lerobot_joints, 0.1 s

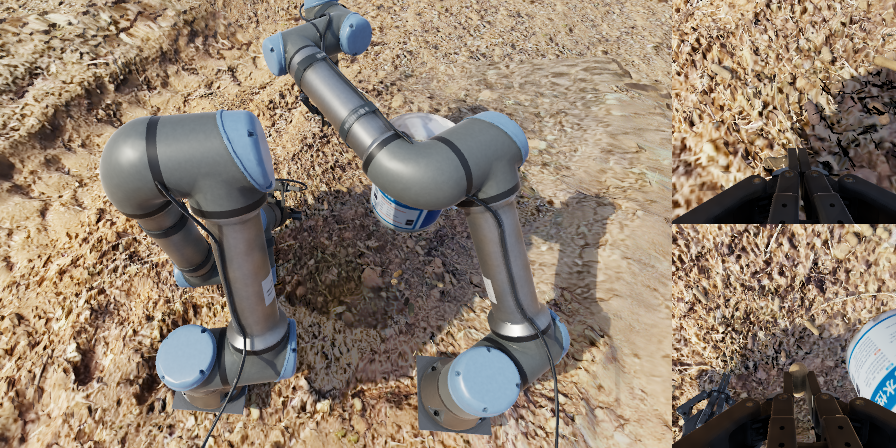R joints -53 -134 -45 -104 96 24, 645 73 252, -23 -5 -97, 20 -98 0, 13. L joints -78 -117 -152 36 75 12, 468 174 61, 62 -13 -77, -13 -99 5, 2. Camera -125 2 1017, 50 2 -86, 7 -100 2
{"right_j1.pos": -53.2, "right_j2.pos": -134.4, "right_j3.pos": -44.5, "right_j4.pos": -103.5, "right_j5.pos": 95.9, "right_j6.pos": 23.9, "right_grip.pos": 14, "left_j1.pos": -78.4, "left_j2.pos": -117.4, "left_j3.pos": -151.6, "left_j4.pos": 36.3, "left_j5.pos": 75.5, "left_j6.pos": 12.5, "left_grip.pos": 3}

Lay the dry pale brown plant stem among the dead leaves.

{"right_j1.pos": -54.7, "right_j2.pos": -126.6, "right_j3.pos": -49.0, "right_j4.pos": -103.9, "right_j5.pos": 94.7, "right_j6.pos": 23.6, "right_grip.pos": 14, "left_j1.pos": -70.9, "left_j2.pos": -117.3, "left_j3.pos": -153.4, "left_j4.pos": 36.3, "left_j5.pos": 71.0, "left_j6.pos": 18.8, "left_grip.pos": 0}
